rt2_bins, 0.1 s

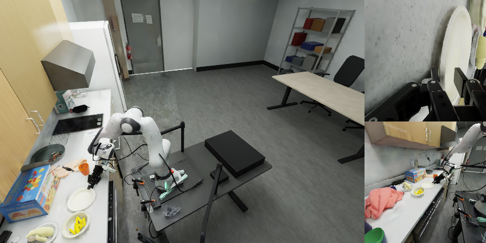R 518 -143 220, 65 57 -50, 38 33 87, 25. Camera 318 881 1377, -40 -71 -58, -87 49 0

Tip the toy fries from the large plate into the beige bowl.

0 122 122 131 128 129 128 180
